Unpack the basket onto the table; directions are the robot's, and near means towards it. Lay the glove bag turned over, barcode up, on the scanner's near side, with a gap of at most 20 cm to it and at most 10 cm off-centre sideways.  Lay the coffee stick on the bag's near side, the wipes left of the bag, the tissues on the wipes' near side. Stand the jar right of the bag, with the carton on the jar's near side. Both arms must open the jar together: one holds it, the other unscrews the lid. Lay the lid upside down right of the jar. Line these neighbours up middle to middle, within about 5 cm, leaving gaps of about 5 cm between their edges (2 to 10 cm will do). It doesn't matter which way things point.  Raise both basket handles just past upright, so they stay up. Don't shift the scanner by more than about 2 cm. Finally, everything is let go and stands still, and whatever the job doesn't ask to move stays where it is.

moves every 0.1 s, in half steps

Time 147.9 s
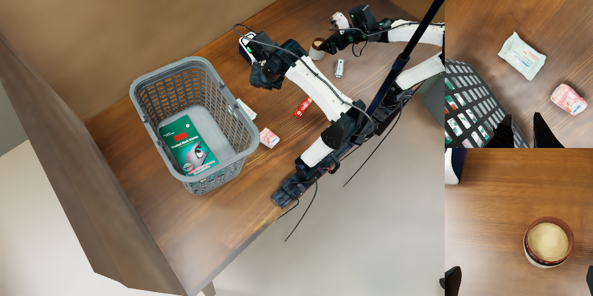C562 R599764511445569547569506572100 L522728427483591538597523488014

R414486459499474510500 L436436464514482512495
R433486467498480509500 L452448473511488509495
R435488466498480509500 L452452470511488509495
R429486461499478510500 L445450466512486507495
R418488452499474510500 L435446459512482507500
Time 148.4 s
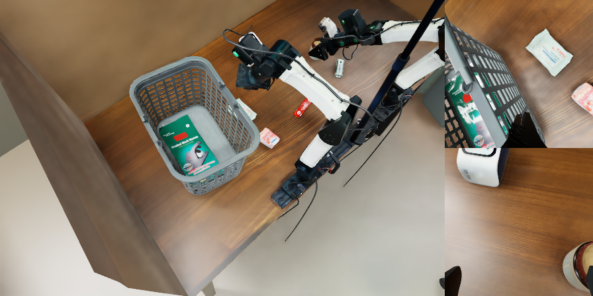C562 R587764504437567539558508581100 L511721422475588541596527500000

R436490461498480509500 L453454468509488508500
R437490460498480509500 L453460468509488508500
R431488455499478510500 L444464464510484506500
R420490446499474510500 L432462456510480506508
R437490457498480509500 L450470466509486505500
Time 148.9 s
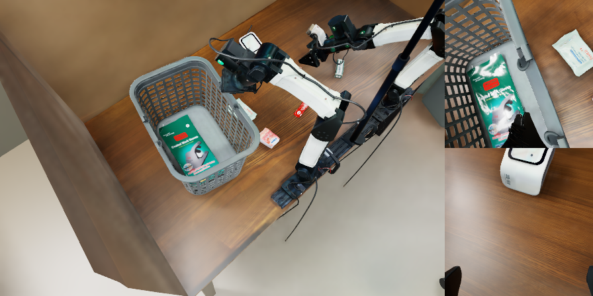C562 R574765494429565528544509590100 L496715414467584542595528516000

R439492454499480507500 L450484466507488504500
R433490449499478510500 L446494462507486501500
R423492440499474510500 L432502456507482498500
R442494454498480506500 L448498469506488502500
R443494452500478506500 L454512474504488501500
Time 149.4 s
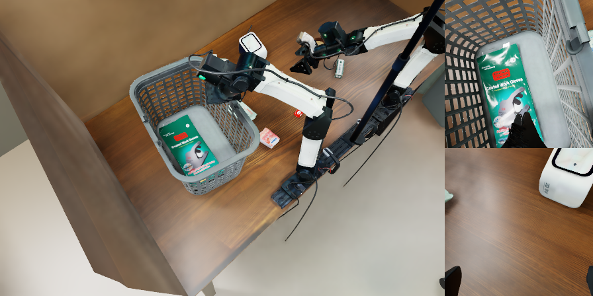C562 R563766485424562518531511594100 L485718407466584541593525527000

R436492446501478508500 L458524475504488498500
R426494435502472510500 L455548470502486491500
R443496449500478506500 L467550474502488488500
R446498449500478506500 L474556478500488487500
R438494443502476510500 L476558479502486488500
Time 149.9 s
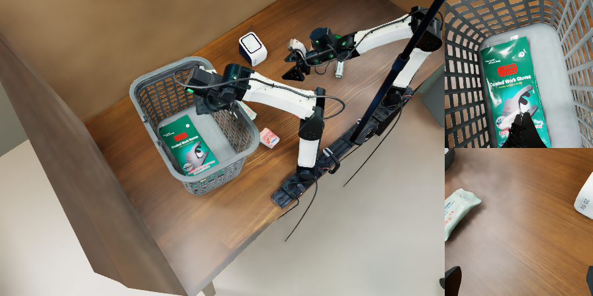C562 R554767477420560509520511597100 L478727404466585540592521532000

R430498431502472510500 L471570478502484486500
R446500444502478507500 L480558480500486487500
R448500443502478507500 L481560482500486487500
R442498438502476510500 L481562482500486487500
R434500429502474510500 L478576479500484484500
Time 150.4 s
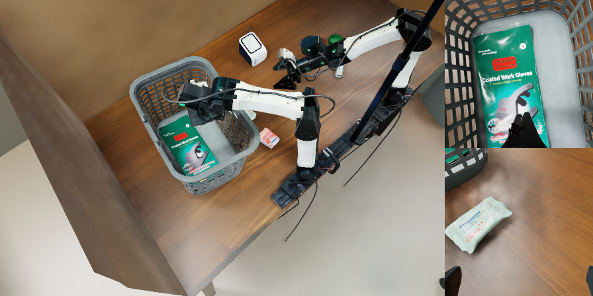C562 R542768465417555498505511599100 L472742402471588538591514539000

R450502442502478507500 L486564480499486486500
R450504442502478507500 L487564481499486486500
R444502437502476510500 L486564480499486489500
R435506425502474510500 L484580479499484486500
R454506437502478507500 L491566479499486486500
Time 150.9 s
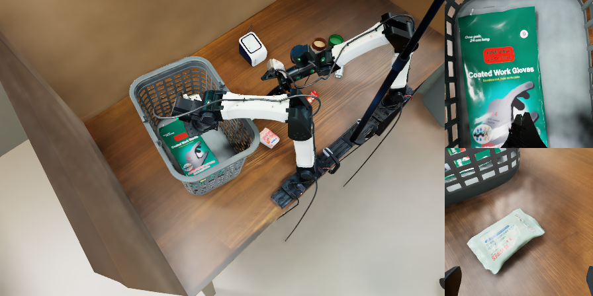C562 R532770454415552488491509599100 L470757401477590536590505544000

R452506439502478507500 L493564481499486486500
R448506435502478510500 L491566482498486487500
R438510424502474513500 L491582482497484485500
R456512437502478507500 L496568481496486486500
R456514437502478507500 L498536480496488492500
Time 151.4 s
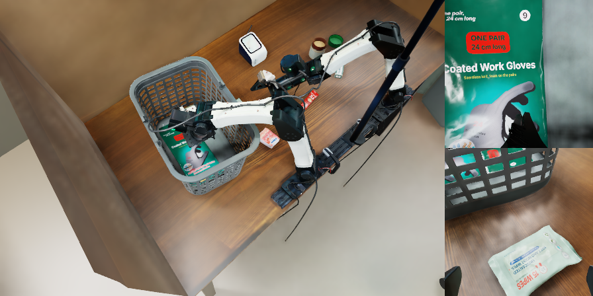C562 R523773443415548478479507598100 L469771400483592535588498548000

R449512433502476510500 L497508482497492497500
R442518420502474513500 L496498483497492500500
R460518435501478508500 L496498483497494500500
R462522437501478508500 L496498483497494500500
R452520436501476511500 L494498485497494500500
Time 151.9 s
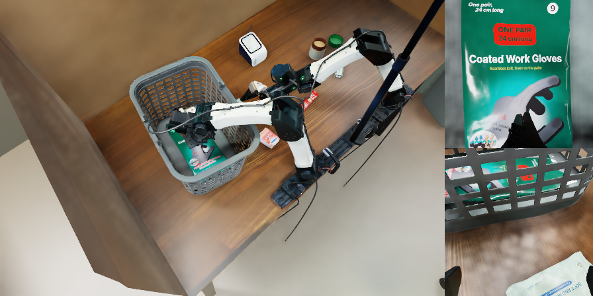C562 R515776433415544470469506595100 L469772400484592535587497549000

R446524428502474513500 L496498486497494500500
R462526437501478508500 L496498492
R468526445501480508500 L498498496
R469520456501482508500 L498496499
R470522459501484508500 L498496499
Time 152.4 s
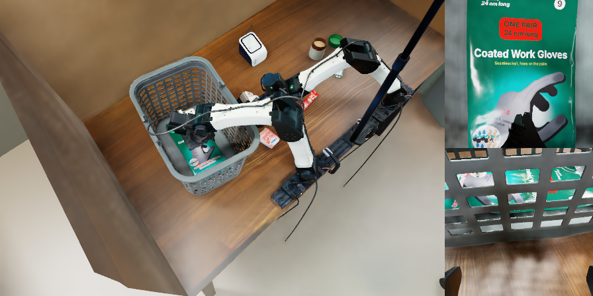C562 R505780424417538460458503591100 L468772398483593533586498551000

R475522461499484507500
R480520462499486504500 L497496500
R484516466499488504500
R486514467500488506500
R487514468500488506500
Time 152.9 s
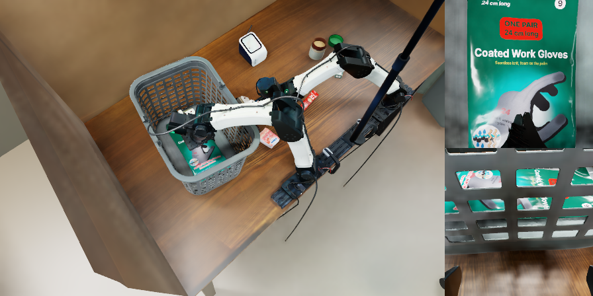C562 R502783421418536456454502589100 L468772398483593533586498552000

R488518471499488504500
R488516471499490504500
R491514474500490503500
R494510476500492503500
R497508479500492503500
